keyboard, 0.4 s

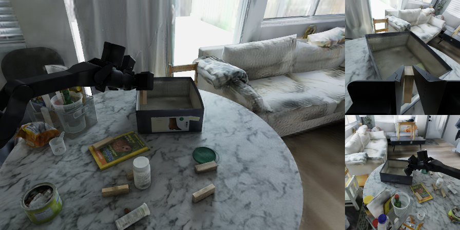R -108 365 745, 49 48 73, 87 -24 -43, 12. Camera 565, 1 56 83, 100 -2 0

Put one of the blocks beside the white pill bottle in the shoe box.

> d25 f73 w3 i6 e9 j11 x12
